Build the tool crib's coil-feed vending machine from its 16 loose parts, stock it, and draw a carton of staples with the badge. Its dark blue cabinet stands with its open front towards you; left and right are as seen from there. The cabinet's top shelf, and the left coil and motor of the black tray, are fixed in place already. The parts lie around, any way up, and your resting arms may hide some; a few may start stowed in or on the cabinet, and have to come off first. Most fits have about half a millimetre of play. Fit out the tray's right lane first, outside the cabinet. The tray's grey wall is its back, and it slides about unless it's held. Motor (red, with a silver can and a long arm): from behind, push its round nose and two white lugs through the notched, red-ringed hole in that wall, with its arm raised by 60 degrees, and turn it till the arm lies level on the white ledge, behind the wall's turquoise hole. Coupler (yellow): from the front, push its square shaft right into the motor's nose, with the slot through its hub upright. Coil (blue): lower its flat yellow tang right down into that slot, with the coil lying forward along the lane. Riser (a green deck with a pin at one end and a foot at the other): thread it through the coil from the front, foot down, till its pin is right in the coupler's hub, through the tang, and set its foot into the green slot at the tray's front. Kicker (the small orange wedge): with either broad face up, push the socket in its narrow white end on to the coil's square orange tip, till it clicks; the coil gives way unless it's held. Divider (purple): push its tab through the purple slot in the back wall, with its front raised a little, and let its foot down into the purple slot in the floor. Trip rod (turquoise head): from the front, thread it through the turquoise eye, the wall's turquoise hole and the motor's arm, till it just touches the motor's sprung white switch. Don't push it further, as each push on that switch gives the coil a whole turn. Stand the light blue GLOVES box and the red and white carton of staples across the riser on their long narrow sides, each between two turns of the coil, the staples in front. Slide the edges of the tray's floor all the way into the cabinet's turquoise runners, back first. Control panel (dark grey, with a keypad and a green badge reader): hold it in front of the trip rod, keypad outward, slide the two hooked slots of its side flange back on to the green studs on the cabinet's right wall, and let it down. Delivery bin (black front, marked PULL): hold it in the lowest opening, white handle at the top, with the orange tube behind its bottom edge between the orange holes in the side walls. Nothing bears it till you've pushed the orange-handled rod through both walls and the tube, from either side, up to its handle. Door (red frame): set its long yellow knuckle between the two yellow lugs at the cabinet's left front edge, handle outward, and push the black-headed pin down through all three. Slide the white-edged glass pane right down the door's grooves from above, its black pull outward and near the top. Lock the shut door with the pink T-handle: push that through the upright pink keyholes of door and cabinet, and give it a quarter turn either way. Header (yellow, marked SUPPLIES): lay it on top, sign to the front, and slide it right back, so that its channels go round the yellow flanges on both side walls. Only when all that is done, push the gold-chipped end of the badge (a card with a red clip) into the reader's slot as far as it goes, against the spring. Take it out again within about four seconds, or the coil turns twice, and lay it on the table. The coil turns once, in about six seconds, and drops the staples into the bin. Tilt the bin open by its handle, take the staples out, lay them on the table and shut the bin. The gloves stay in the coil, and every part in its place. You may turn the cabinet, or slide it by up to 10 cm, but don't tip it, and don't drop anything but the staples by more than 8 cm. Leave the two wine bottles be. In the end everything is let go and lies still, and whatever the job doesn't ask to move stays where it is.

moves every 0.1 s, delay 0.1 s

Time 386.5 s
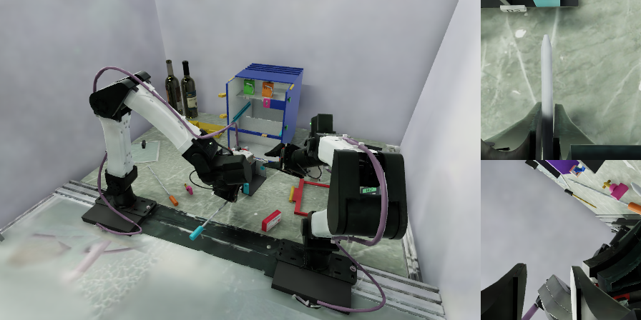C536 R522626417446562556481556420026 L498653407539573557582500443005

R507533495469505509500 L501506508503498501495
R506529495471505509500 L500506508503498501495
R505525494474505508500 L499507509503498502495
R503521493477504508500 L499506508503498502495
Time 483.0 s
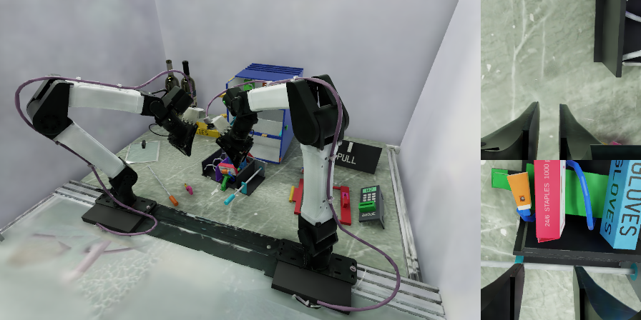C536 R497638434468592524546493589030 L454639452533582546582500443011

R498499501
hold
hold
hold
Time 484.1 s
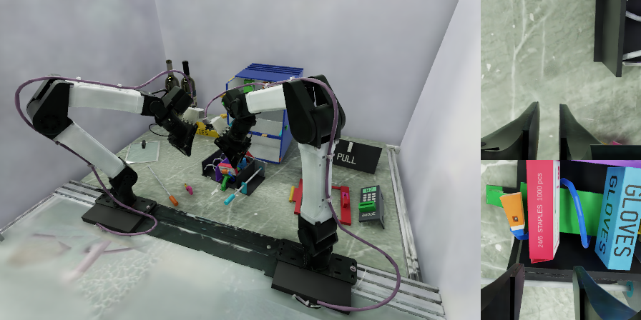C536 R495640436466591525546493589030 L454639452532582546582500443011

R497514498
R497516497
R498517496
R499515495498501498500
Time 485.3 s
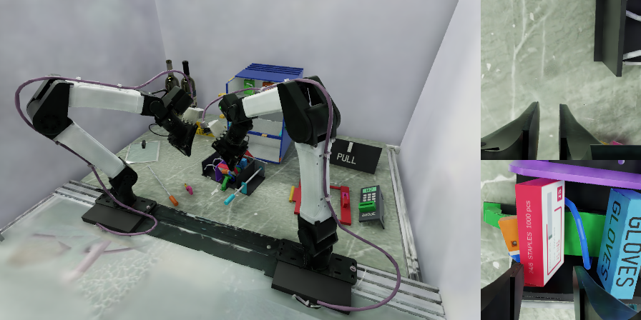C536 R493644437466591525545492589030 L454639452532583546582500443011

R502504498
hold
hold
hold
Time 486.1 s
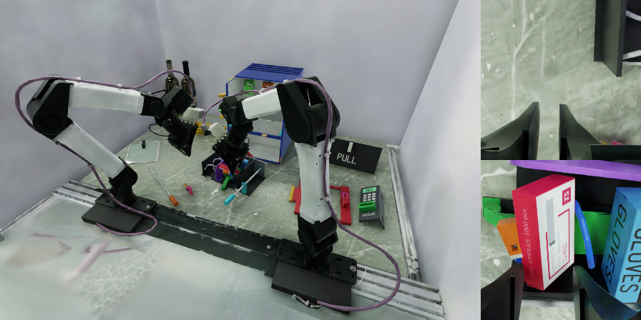C536 R494645436468592524546492589030 L454639452532583546582500443011

hold
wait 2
R501498500501501503512
R502497499502501505512
R503496498503501508508
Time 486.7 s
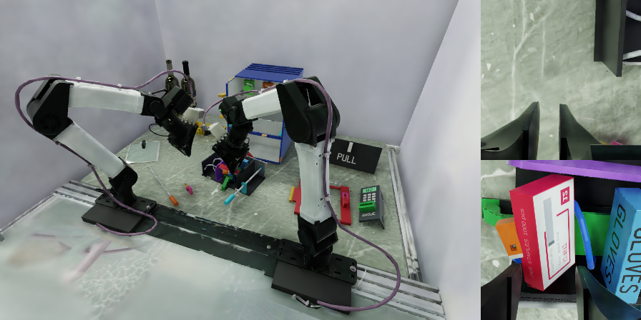C536 R494646436468591525546492589037 L454639452532583546582500443011

R502489499504502511500
R499481502506502514500
R499478503507502515500
R499481504505502512500
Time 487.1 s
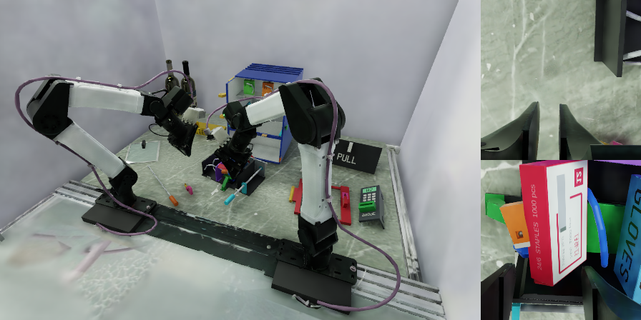C536 R495648434464590526547493588041 L454639452532583546582500443011

R498483504504501509500
R497488504503501507500
R498492503502501506500
R499493502502501505500
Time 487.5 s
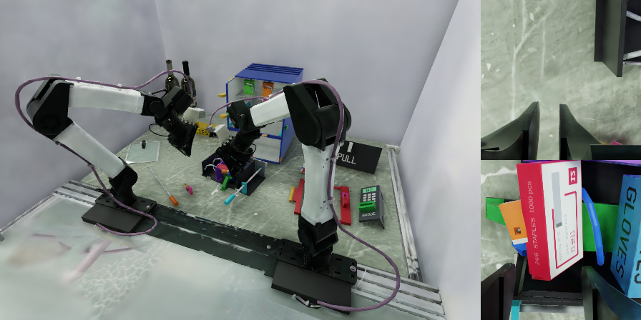C536 R495648434460587529548493588041 L454639452532583546582500443011

R499494502502500505500
R500496502502500505500
R500496502501500505500
R501494501501501504500
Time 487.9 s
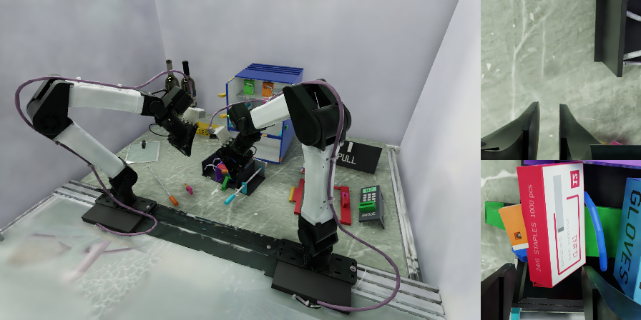C536 R495649435459586530548493587041 L454639452532583546582500443011

R502493500500501503500
R502493500500501503500
R502492500
R502492500
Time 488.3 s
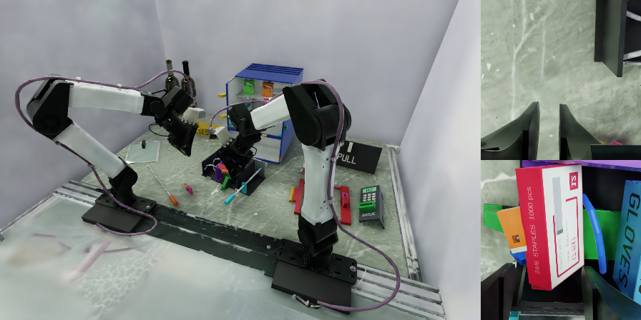C536 R495649435458586530548493587041 L454639452532583546582500443011

R502493500
R502493500
R500494499
R500497499
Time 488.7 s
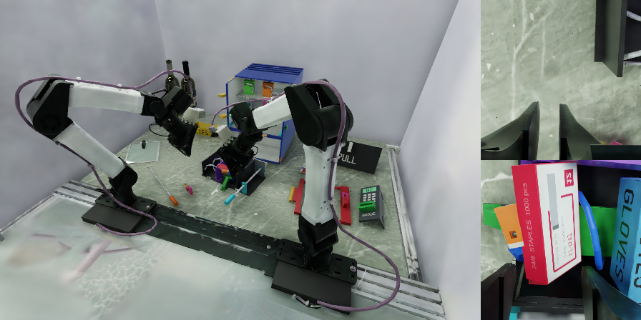C536 R495648435457585531549494587041 L454639452532583546582500443011

R499499498
hold
hold
hold
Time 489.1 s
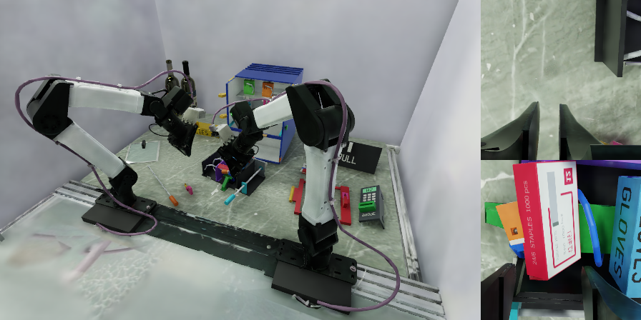C536 R495647435456585531549494587041 L454639452532583546582500443011

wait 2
R498500501500499500495
R497500502500499500495
R496499503
R496499505
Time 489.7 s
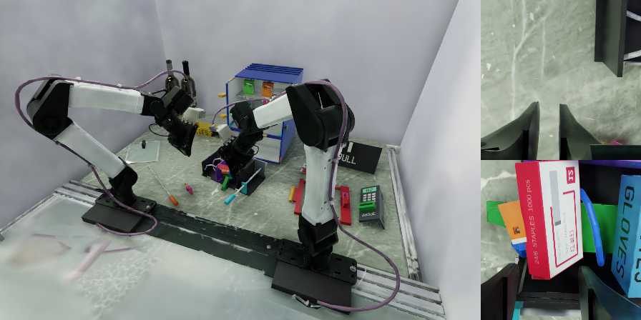C536 R495647435456585530549495587037 L454639452532583546582500443011

R496499505500500500494
R497499505501500500494
R497499506501500500495
R498499508
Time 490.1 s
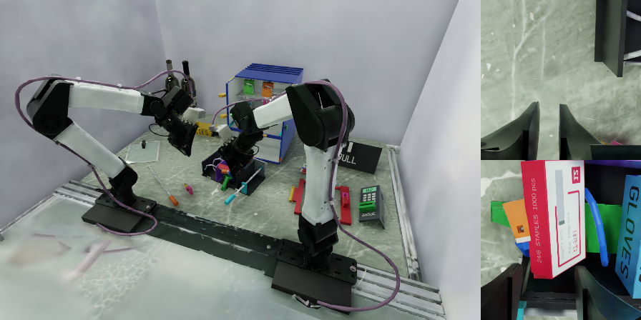C536 R495647434455585529549496587032 L454639452532583546582500443011

R498499508
R498499507
R499500506501500499494
R500501503501500498494
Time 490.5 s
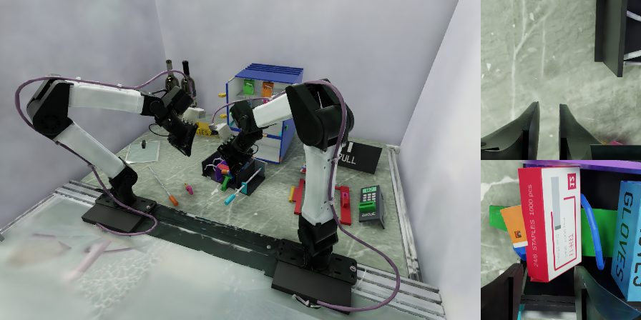C536 R495647435455584530549495587030 L454639452532583546582500443011

R500501503
R500501501
hold
hold
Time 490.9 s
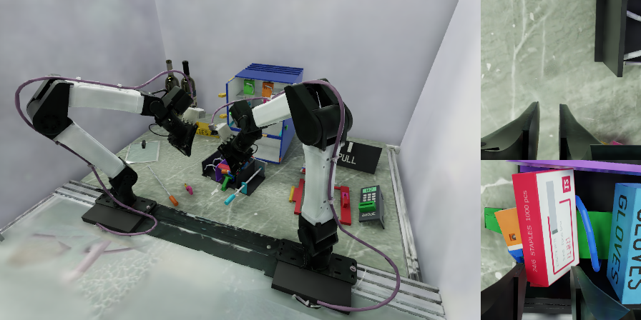C536 R495647436456585530550495587026 L454639452532583546582500443011

hold
hold
hold
hold
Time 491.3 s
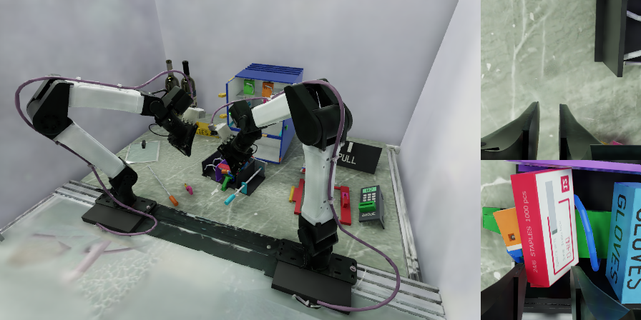C536 R495647436457585531550494587026 L454639452532583546582500443011

hold
R499500500500500501492
R499500500500500501492
R500500499500500501493
hold
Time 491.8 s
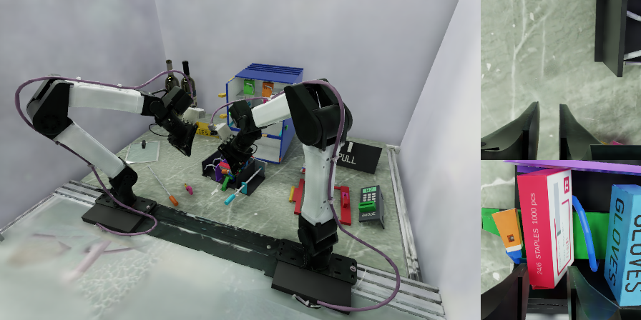C536 R495647436457585531550493587021 L454639452532583546582500443011

hold
hold
hold
R500501499499500501494
R500501499499500501494
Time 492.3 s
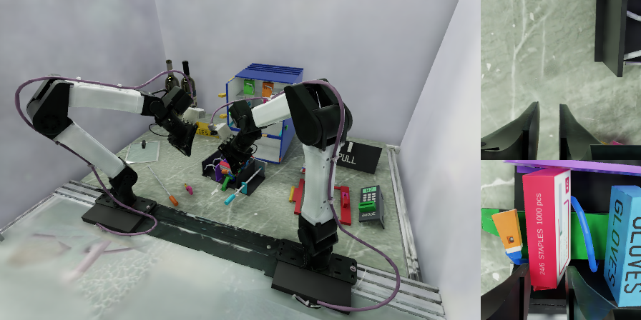C536 R495647436457585531550493587019 L454639452532583546582500443011

R500500499499500501495
R500501498499500501505
hold
R500501498499500501490
R500500498
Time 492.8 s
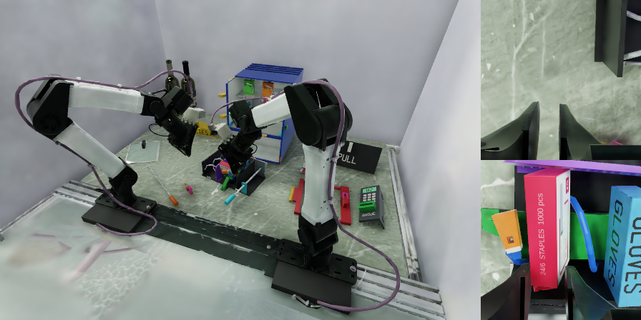C536 R495647436457585531550493587019 L454639452532583546582500443011

R499500498
R499501496499499500495
R499501497499499500495
R499501497499499500495
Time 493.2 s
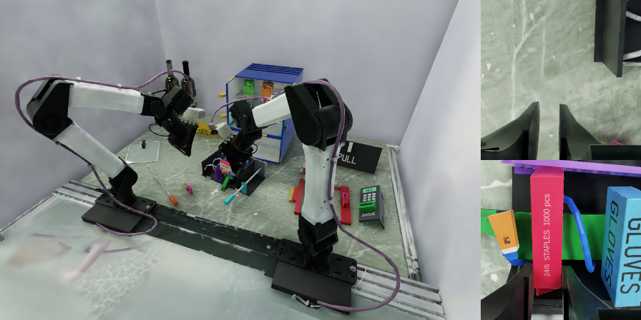C536 R495647437456584532550493586015 L454639452532583546582500443011

R499501497499499500504
R500501497
R500501497
R499501497
R500501497
R500501497
R500501497
R500501497
R500501498
R500501498
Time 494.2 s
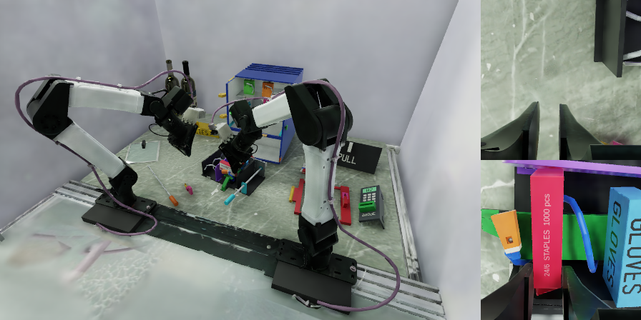C536 R495647436456584531549494587015 L454639452532583546582500443011

hold
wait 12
R501501499499500499490
hold
hold
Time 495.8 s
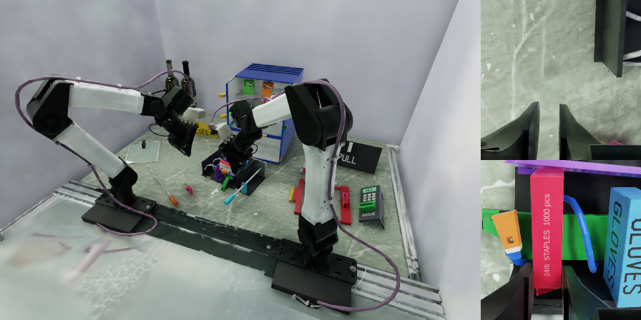C536 R495647436456584531549494587015 L454639452532583546582500443011

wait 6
R500498499
R500496500
R501494499
R502493500498500499490
R504494501496500498490
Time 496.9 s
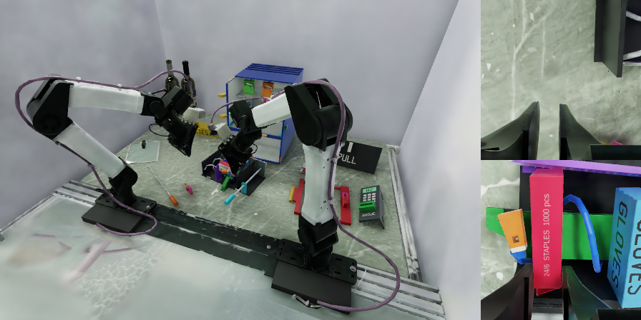C536 R494647435456585530549495587015 L454639452532583546582500443011

R506495502495500496490
R508496506494500495490
R508497508494500495490
R508497510497501496490
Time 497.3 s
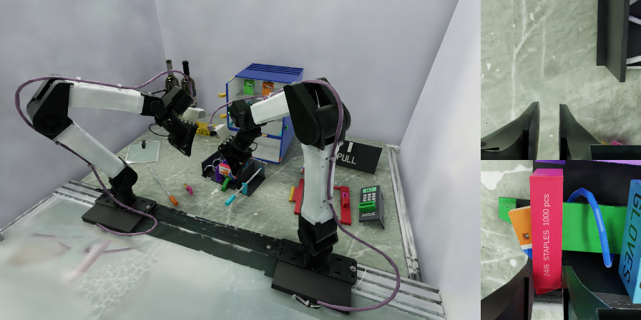C536 R495647433458588522547500588015 L454639452532583546582500443011

R508497510499502498490
R509497510
R508497510
R508497510
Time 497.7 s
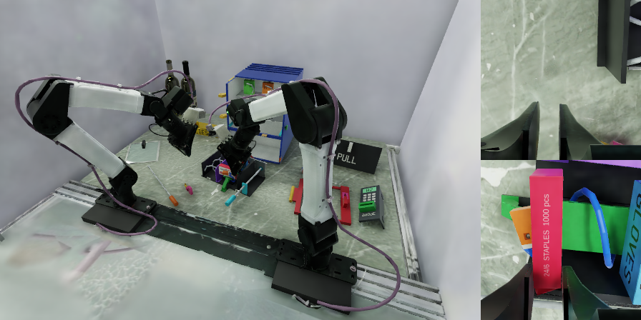C536 R494646432458589519546502589015 L454639452532583546582500443011

R507497510
R506498511502502499490
R505498511503502498490
R504498510504501498490
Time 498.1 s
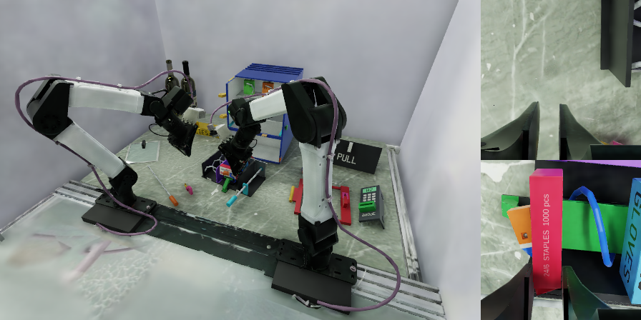C536 R495646432458589517546505588015 L454639452532583546582500443011

R503498509504501498490
R502498508504501499490
R501498507504501499490
R501498507504501499490
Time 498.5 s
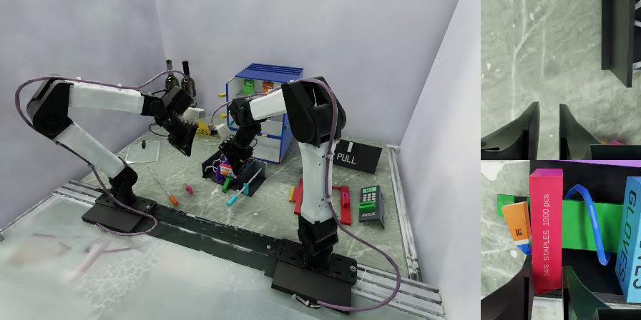C536 R496646433459590517547504588015 L454639452532583546582500443011

R500498506503500500490
R499498505
R498498503
R497498501
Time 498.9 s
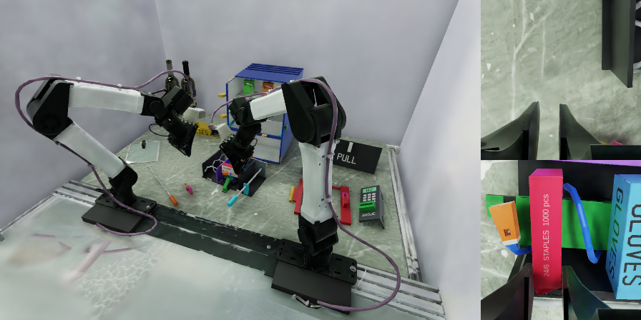C536 R497646434461590520547501588015 L454639452532583546582500443011

R496498500
R496498500
R496498500
R496498499
R496498500
R497498499
R497498499
R497499499
R497499499
R498499499
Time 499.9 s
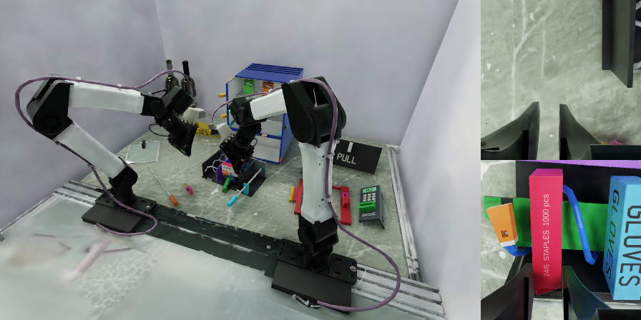C536 R497646435461590520547501588015 L454639452532583546582500443011

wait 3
R501499499
R503499497501499500490
R504499496
R505499494501498501490
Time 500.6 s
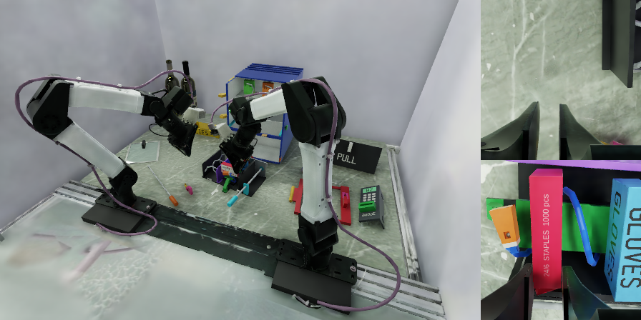C536 R496646435460589520547501588015 L454639452532583546582500443011

R505500494
R506500493
R506502494
R506503493
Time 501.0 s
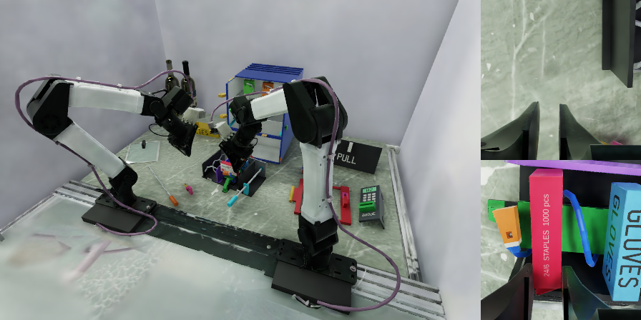C536 R496645435458588521545501589015 L454639452532583546582500443011

R506504493
R507504493
R506503494
R504501497
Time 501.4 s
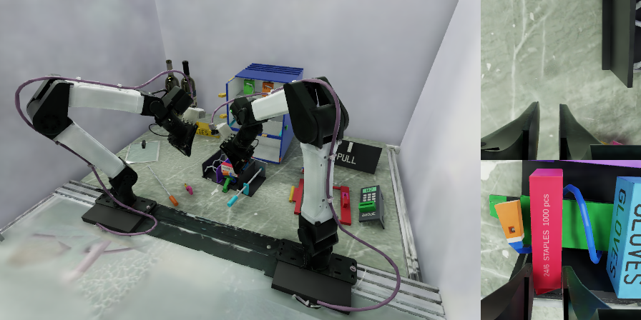C536 R497646434458589520545501589015 L454639452532583546582500443011

R503500498
R503501498
R502502498
R502502498
R502502498
R502502498
R502502498
R502501498
R502501498
R502502498
R502502498
R502501498
R502501498
R502501498
R502502498
R502501499
hold
